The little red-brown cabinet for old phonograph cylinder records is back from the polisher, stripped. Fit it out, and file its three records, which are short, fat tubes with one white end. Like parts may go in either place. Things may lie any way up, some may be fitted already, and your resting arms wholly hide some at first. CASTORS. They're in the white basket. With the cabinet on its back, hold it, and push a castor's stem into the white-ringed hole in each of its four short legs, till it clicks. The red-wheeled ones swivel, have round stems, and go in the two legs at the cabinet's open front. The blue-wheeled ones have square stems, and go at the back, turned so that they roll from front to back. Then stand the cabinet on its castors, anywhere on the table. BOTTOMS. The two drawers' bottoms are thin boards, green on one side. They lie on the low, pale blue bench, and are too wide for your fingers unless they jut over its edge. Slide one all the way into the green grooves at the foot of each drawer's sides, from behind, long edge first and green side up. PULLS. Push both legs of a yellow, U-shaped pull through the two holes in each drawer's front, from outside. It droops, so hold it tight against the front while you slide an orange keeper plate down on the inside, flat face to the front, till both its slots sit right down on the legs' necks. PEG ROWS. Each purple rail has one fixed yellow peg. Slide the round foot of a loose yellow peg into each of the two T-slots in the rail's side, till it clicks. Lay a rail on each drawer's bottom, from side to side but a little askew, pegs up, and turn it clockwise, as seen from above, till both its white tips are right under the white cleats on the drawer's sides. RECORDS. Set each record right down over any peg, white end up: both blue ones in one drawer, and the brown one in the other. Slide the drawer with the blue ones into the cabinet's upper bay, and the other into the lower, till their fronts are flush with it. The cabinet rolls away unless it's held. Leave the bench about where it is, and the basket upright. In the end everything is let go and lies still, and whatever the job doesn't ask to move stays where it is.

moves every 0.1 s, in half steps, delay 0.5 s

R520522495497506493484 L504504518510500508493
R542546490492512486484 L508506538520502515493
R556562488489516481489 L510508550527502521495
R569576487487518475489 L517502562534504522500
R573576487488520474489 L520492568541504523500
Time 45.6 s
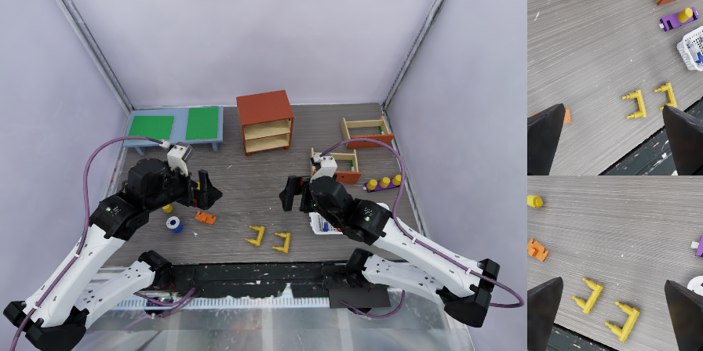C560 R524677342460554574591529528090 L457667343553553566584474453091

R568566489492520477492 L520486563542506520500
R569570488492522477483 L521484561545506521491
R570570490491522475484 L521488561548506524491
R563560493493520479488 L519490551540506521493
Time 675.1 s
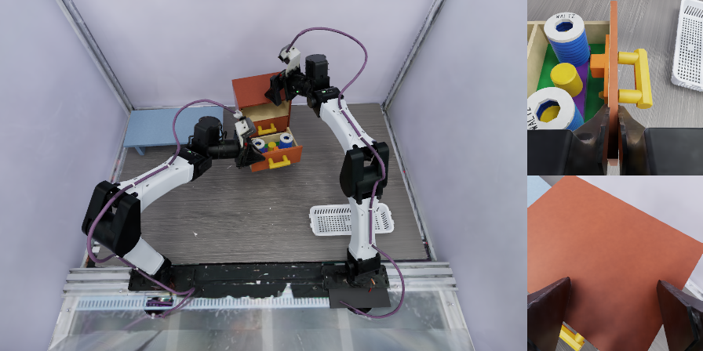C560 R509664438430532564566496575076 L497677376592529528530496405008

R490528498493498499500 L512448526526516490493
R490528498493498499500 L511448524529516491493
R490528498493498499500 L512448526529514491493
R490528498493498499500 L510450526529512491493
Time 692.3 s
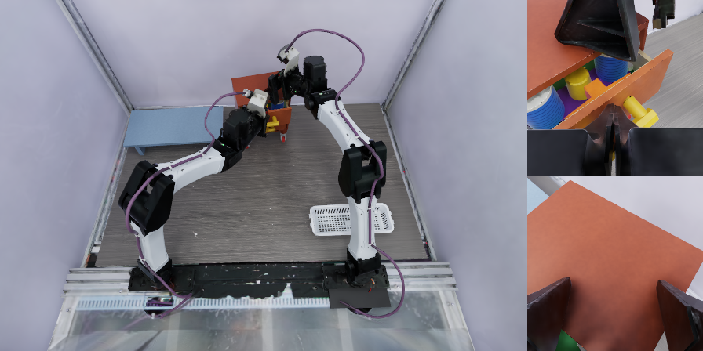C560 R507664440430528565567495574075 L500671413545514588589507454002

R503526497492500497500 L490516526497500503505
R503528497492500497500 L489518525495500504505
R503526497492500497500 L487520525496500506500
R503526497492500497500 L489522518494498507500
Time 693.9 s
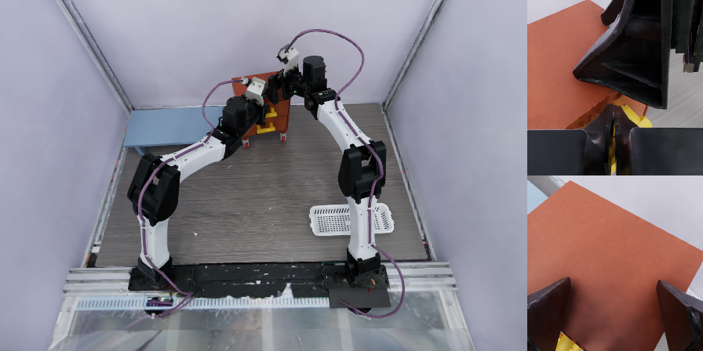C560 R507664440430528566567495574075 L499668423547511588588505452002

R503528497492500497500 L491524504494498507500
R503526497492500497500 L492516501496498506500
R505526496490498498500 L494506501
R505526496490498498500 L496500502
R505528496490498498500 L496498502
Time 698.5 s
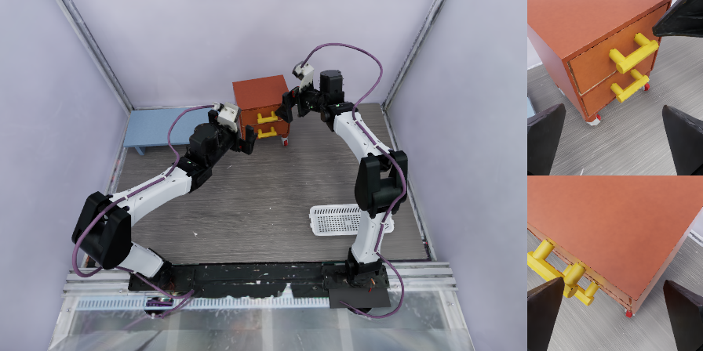C560 R519672423429539559565506576088 L480666396545515588588508454090

R520352506544500511500 L499504503
R516356506544500511500 L499504503
R514368507542502510500 L499504503
R513392501536502508500 L499504503
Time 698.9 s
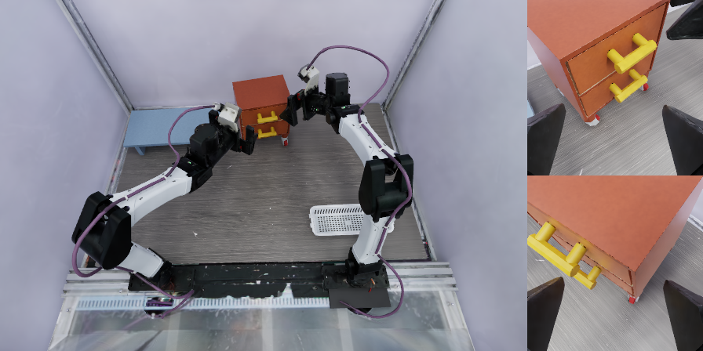C560 R522671421429539558566507575088 L481666395545515588588508453090

R514428496524502505500
R515468495512502503500
R518500496
R517516499
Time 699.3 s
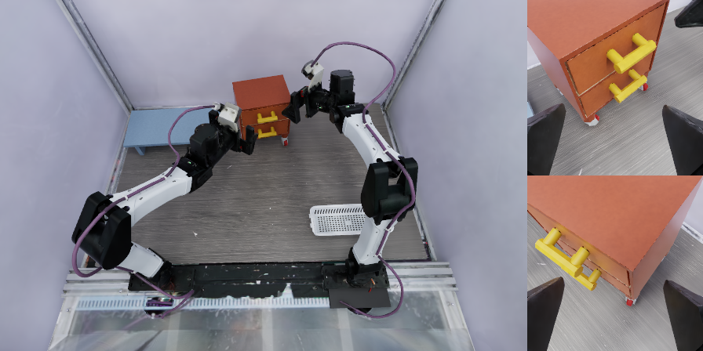C560 R524664420428534561566504575088 L481666395545515588588507453090

R515524495
R515524493496504500500
R513522494
R509522496
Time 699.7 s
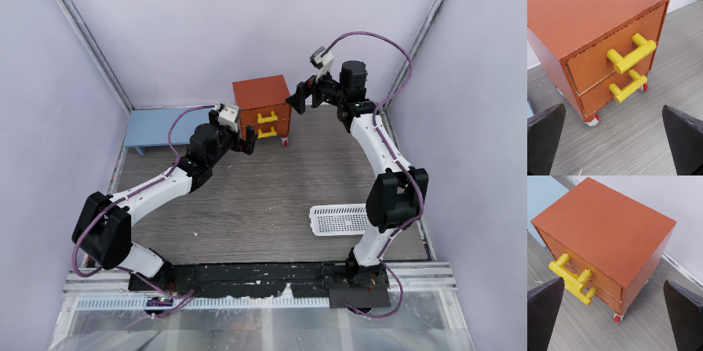C560 R526649418427523565566495575088 L481666395545515588588507453090

R505522502
R503528503
R502530505
R502530505
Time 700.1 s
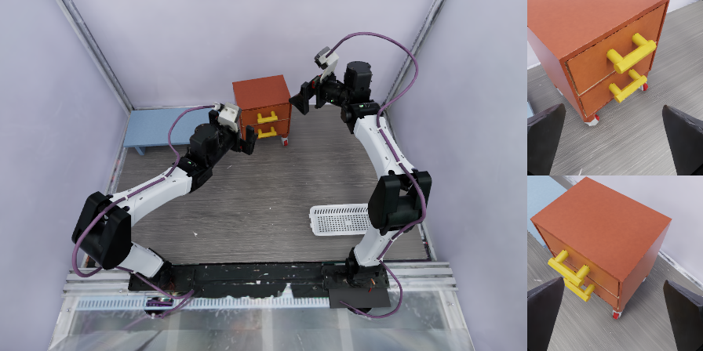C560 R529649417428522565566495575088 L481666395545515588588507453090

R502530505
R502526505
R502518505
R501510506
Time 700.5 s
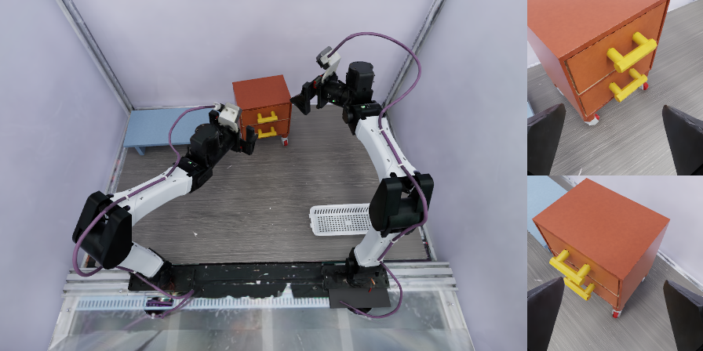C560 R529648416428522566566494575088 L481667395545516588588507453090

R501506506
R502506505
R502506505
R502506504
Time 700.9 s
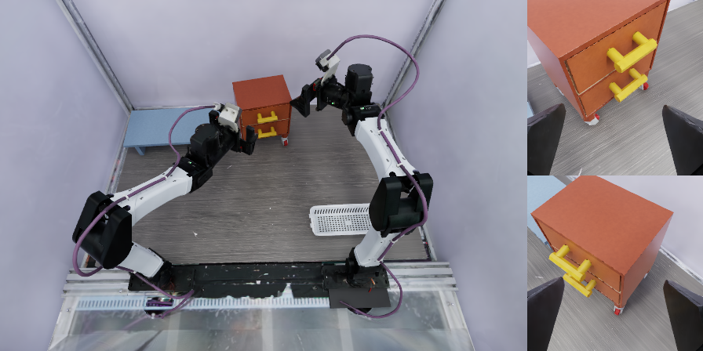C560 R529651416428523565566496575088 L481667395545516588588507453090

R502506504
R500508504
R500506504
R500506504
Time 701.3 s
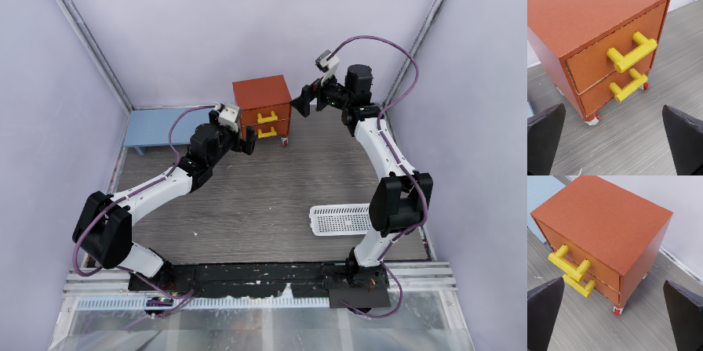C560 R529651416428523565566495575088 L481667395545516588588507453090

R499506503
R499506503
R501504502
R500502500
R500500500
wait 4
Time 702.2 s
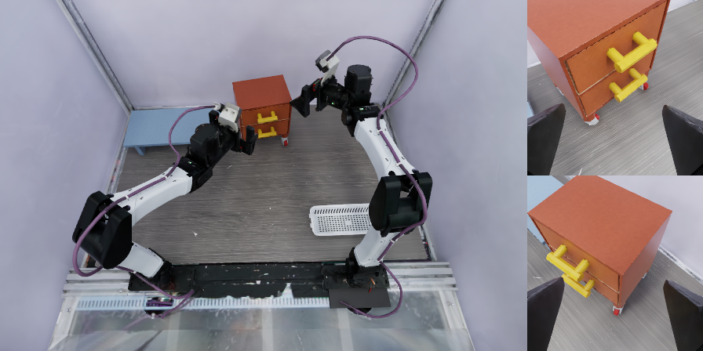C560 R530651416428523566567496574088 L481667395545516588588507453090

hold
hold
hold
hold
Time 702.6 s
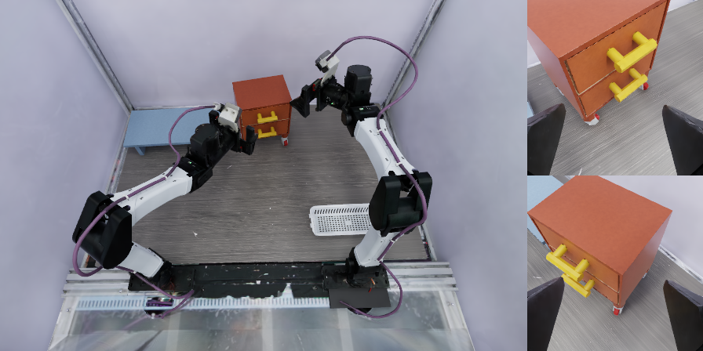C560 R530652416428523566567496574088 L481667395545516588588507453090

hold
hold
hold
hold
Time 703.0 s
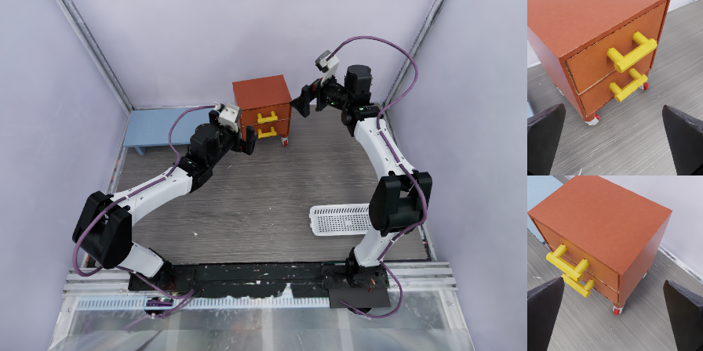C560 R530652416428523566567496574088 L481667395545516588588507453090

done
